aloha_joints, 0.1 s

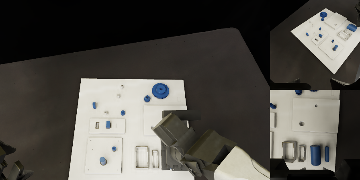R joints 29 79 54 -50 11 40, 217 -131 79, 31 -4 -95, -21 -98 -2, 42. L joints 18 85 73 -66 45 71, 298 252 170, 38 -62 -69, -86 -52 0, 74. Camera 141 20 744, 44 -14 -89, -25 -97 3
[0.317, 1.476, 1.281, -1.148, 0.792, 1.247, 1.00, 0.512, 1.383, 0.947, -0.881, 0.184, 0.703, 0.57]

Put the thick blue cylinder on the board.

[0.317, 1.476, 1.281, -1.148, 0.792, 1.247, 1.00, 0.490, 1.436, 0.930, -0.811, 0.227, 0.705, 0.57]
